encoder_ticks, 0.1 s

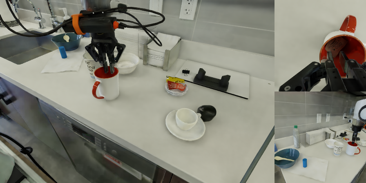R joints -4 -10 -8 -148 -11 137 -22, 411 -109 122, -4 -9 -99, -32 94 -8, 19. Camera 66 -431 398, 66 40 -63, 51 -86 0
1998,1931,1955,361,1925,3604,1794,19

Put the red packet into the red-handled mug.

1981,1993,1907,483,2035,3506,1842,20
